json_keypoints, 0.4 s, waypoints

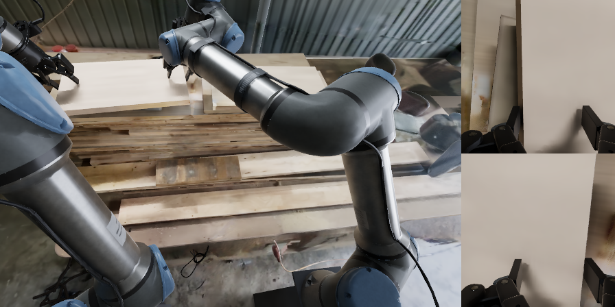R 734 119 321, 8 35 -93, 22 -92 -33, 62. L 692 485 318, 19 -30 -93, 13 -94 33, 62. Camera 25 43 849, 55 -13 -82, -10 -99 9
{"right": {"points": [724.8, 77.1, 433.2, 725.3, 157.2, 334.9, 743.2, 81.7, 307.8]}, "left": {"points": [669.1, 521.7, 429.5, 697.7, 446.8, 331.2, 687.1, 523.9, 303.9]}}

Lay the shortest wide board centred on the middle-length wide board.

{"right": {"points": [723.1, 54.5, 445.2, 723.6, 135.3, 347.5, 741.4, 60.6, 319.9]}, "left": {"points": [673.8, 488.4, 439.4, 701.7, 412.4, 341.9, 692.9, 488.7, 314.1]}}
